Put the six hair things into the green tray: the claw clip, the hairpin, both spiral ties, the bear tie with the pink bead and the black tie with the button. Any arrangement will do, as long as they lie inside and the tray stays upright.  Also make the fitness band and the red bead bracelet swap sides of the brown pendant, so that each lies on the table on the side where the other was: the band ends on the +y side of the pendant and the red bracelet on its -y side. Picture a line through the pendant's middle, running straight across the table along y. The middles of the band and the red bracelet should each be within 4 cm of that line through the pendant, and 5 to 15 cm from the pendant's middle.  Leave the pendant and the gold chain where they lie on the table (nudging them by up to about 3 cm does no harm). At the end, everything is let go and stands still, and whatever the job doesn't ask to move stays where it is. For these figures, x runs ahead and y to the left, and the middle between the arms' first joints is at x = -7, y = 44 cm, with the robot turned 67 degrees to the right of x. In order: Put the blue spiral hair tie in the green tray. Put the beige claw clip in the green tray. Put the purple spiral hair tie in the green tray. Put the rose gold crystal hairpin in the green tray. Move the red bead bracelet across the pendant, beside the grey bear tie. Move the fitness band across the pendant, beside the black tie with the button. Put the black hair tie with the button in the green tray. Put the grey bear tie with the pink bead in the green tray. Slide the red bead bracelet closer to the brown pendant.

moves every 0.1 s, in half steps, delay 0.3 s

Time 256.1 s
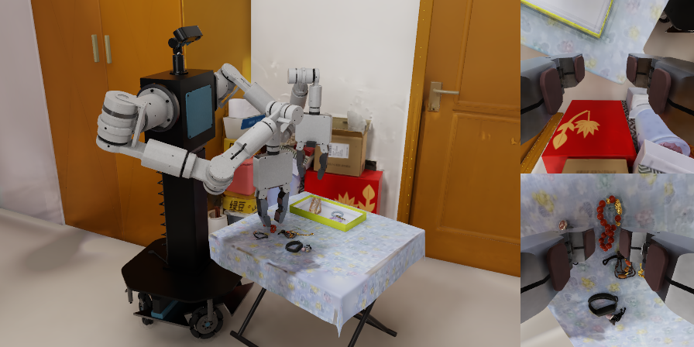C520 R511711680500600501586499550045e467637623 L557693764500600500407500537071e538641816

hold
hold
hold
hold
hold
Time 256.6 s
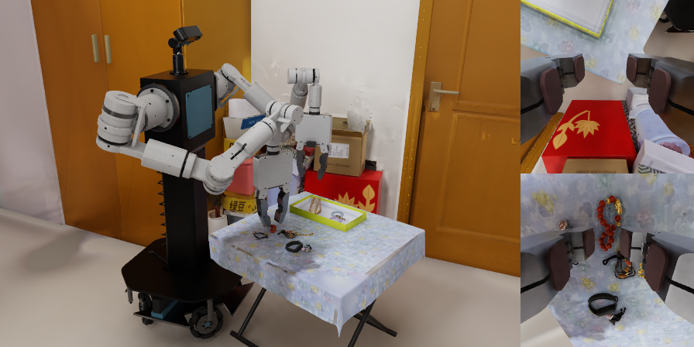C520 R511711680500600501586499550045e467637623 L557693764500600500407500537071e538641816

hold
hold
hold
hold
hold
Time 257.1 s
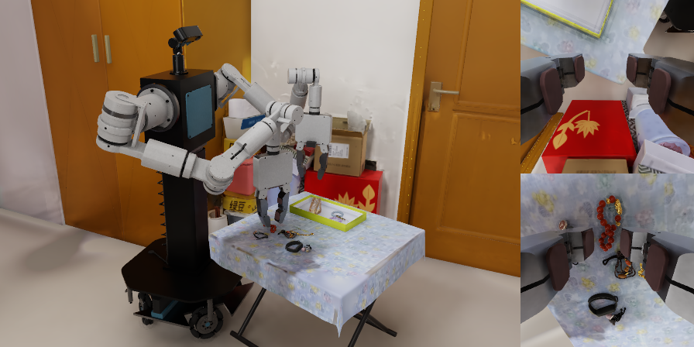C520 R511711680500600501586499550046e467637623 L557693764500600500407500537071e538641816

hold
hold
hold
hold
hold
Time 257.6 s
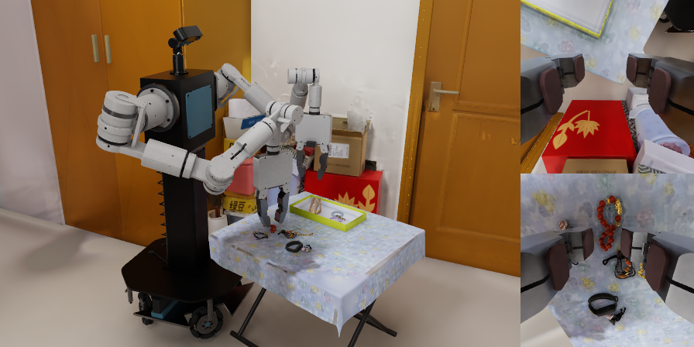C520 R511711680500600501586499550047e467637623 L557693764500600500407500537071e538641816

hold
hold
hold
hold
hold
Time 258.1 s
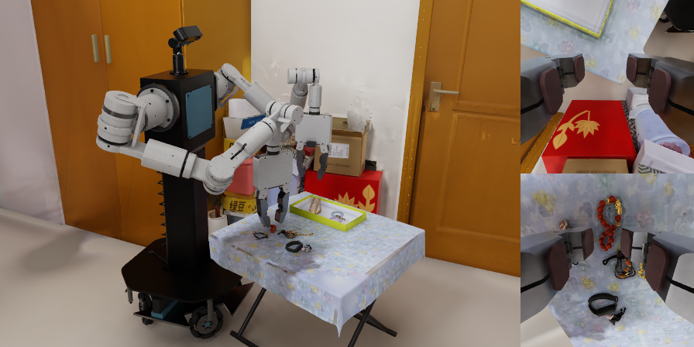C520 R511711680500600501586499550048e467637623 L557693764500600500407500537071e538641816

hold
hold
hold
hold
hold
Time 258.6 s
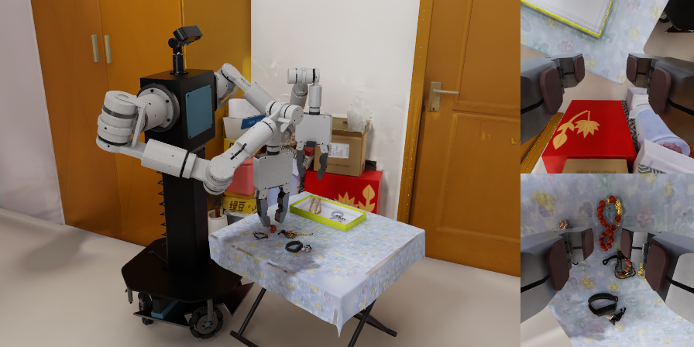C520 R511711680500600501586499550049e467637623 L557693764500600500407500537071e538641816

hold
hold
hold
hold
hold
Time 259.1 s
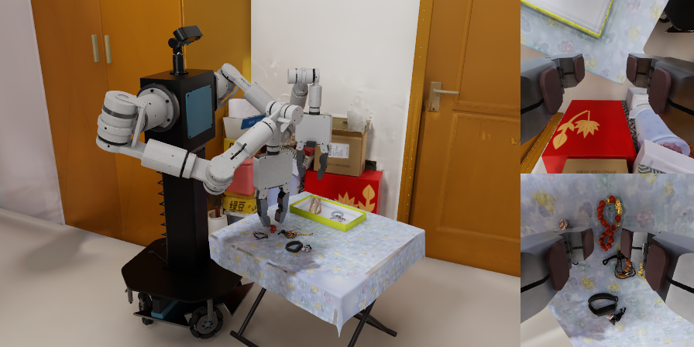C520 R511711680500600501586499550049e467637623 L557693764500600500407500537071e538641816

R503508501500502500500
R503512503
R501510504500502500500
R500510500
R500510500
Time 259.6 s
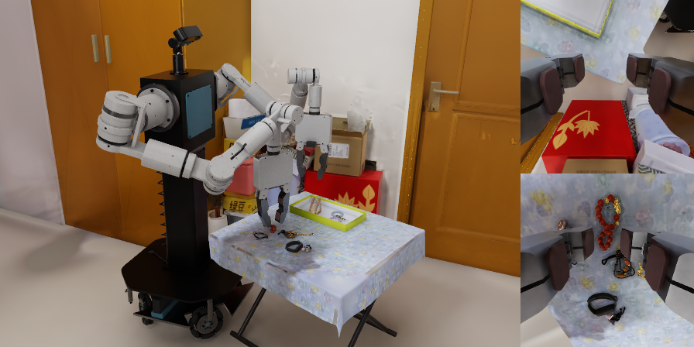C520 R512711680501600501587499550048e467637623 L557693764500600500407500537071e538641816

R500510500
R500508500
R500508500
R500508500
R499508498
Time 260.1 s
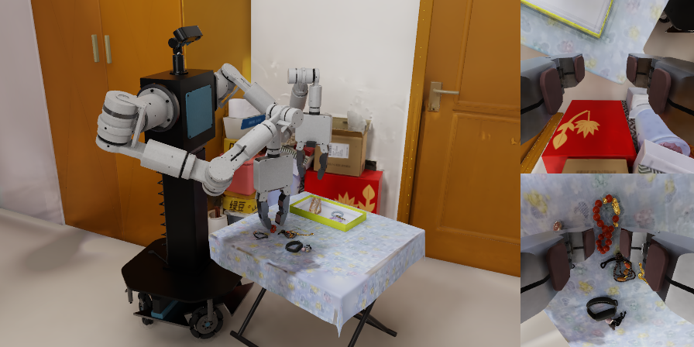C520 R512714680501600501587499549047e466638623 L557693764500600500407500537071e538641816

R499506498
R500506500
R500504500
R500504500
R500506500
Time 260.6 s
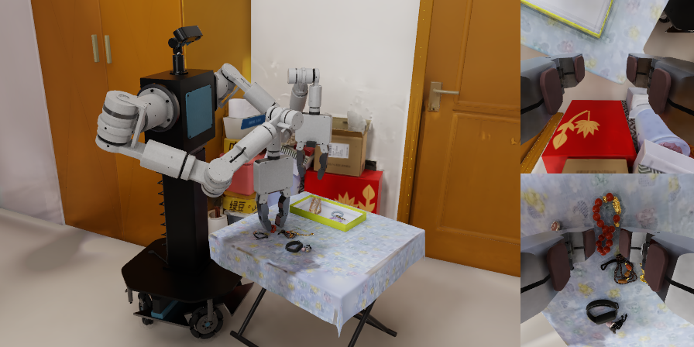C520 R512716680501600501587499549046e466639623 L557693764500600500407500537071e538641816

R500506500
R500504500
hold
R499504498
R500506500
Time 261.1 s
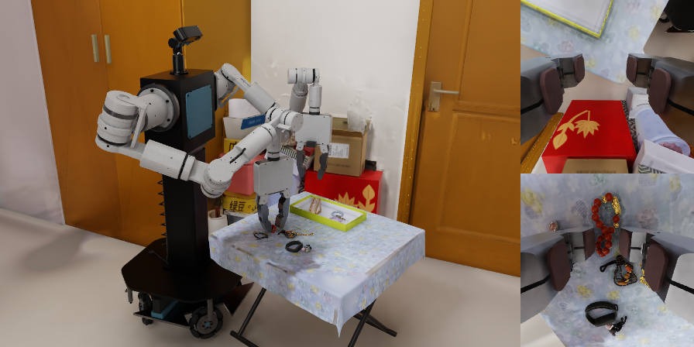C520 R512717680501600501587499549045e465640623 L557693764500600500407500537071e538641816

R500504500
R500504500
R500504500
R500504500
R500504500
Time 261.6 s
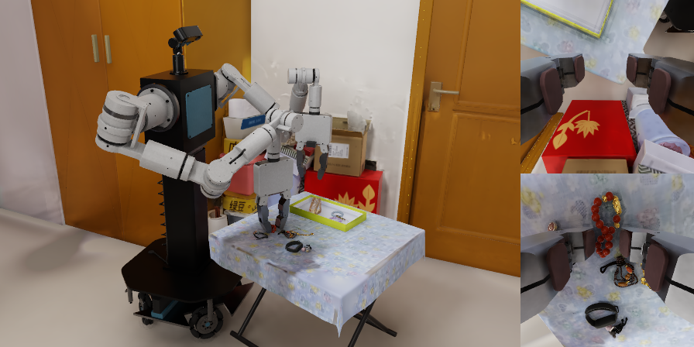C520 R512718680501600501587499549045e465640623 L557693764500600500407500537071e538641816

hold
hold
hold
hold
hold
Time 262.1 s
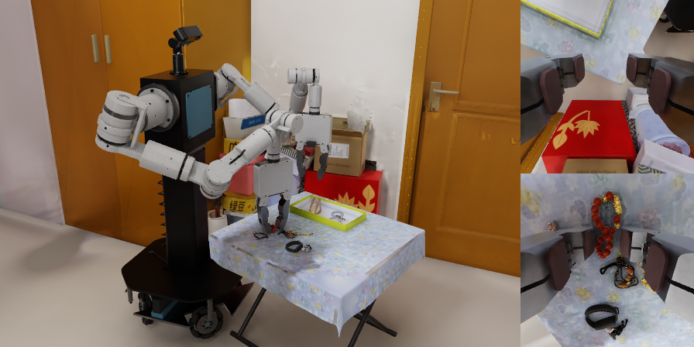C520 R512719680501600501587499549046e465641623 L557693764500600500407500537071e538641816

hold
hold
hold
hold
hold
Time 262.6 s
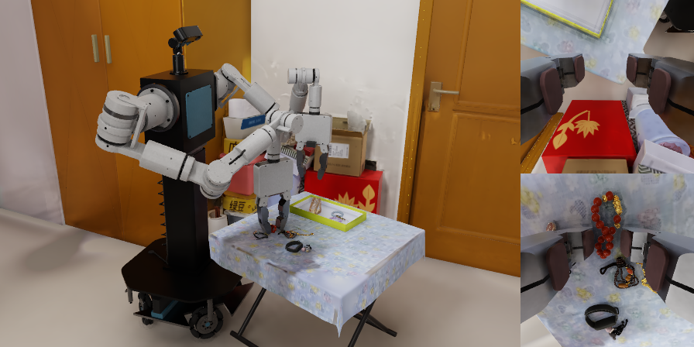C520 R512719680501600501587499549047e465641623 L557693764500600500407500537071e538641816

hold
hold
hold
hold
hold
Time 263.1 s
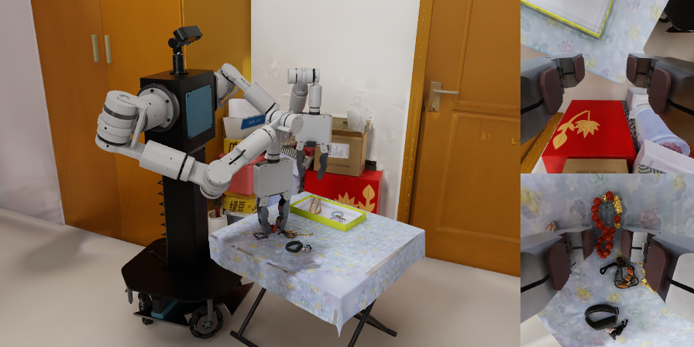C520 R512719680501600501587499549048e465641623 L557693764500600500407500537071e538641816

hold
hold
hold
hold
hold
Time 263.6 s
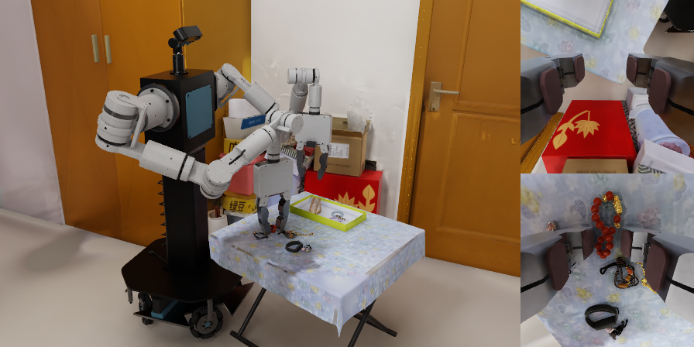C520 R512719680501600501587499549048e465641623 L557693764500600500407500537071e538641816

hold
hold
hold
hold
hold
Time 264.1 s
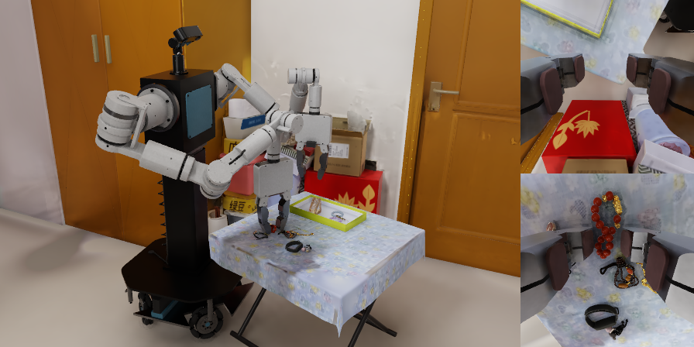C520 R512719680501600501587499549048e465641623 L557693764500600500407500537071e538641816

hold
hold
hold
hold
hold
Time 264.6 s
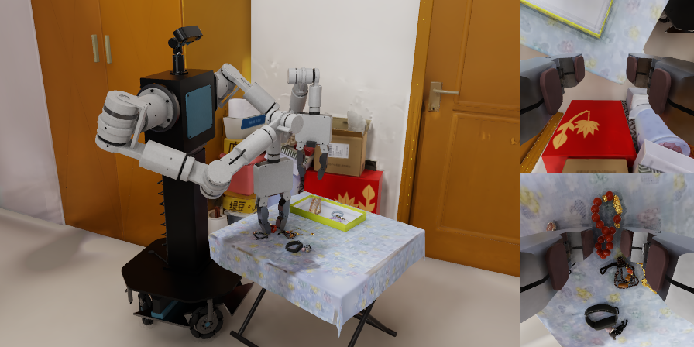C520 R512719680501600501587499549049e465641623 L557693764500600500407500537071e538641816

hold
hold
R500502500500500500494
R500502500500500500493
R500502500500500500493
